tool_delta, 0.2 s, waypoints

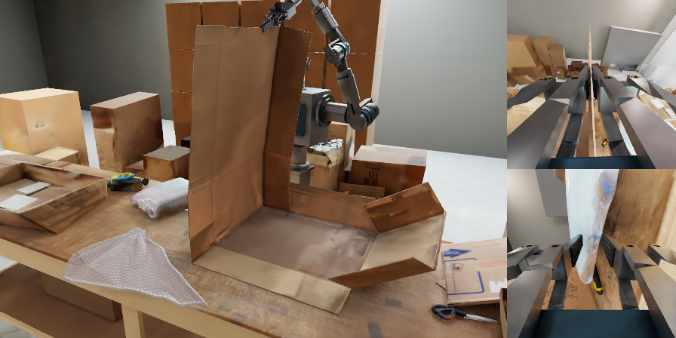R -284 798 1937, -48 34 -81, 17 94 29, 34. L 39 -5 1614, -49 40 -77, -87 -13 48, 4. Camera 862, 0 34 94, 100 0 0

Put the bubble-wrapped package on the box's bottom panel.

R503503489500500500466 L500500500500500500496
